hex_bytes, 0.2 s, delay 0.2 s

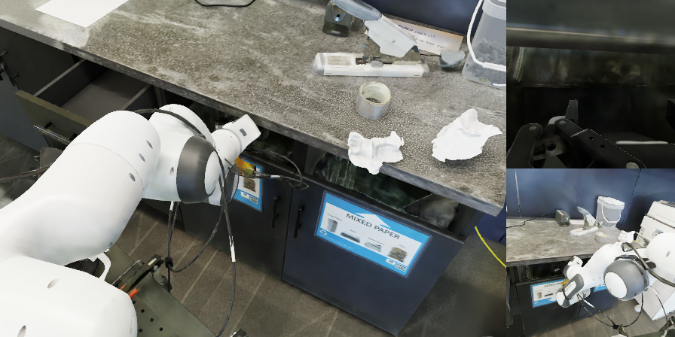R -12 874 924, 28 42 86, -95 0 31, 87. Camera 726, 0 76 65, 100 0 0

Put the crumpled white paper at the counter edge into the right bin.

800800800800800800002
